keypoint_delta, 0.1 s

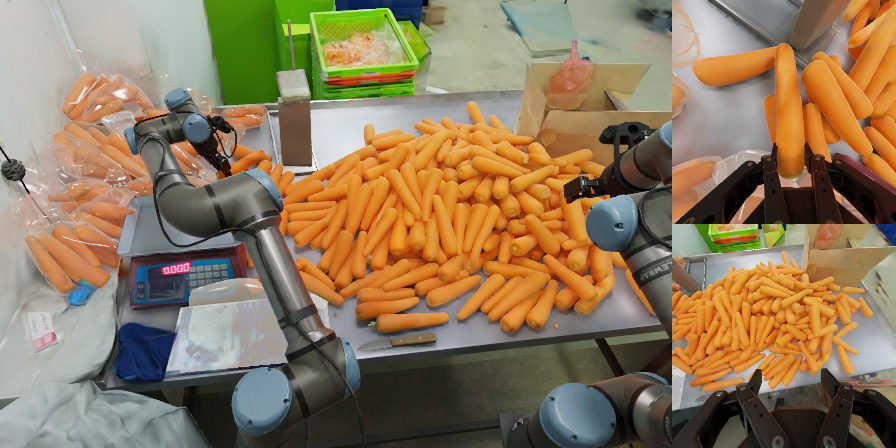R 533 672 706, 2 87 49, 100 0 -4, 88. L -376 1013 1196, 30 95 5, 69 -18 -70, 39. Camera 1091, 0 73 69, 100 0 0

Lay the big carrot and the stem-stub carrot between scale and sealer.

L500502500512497487489503510
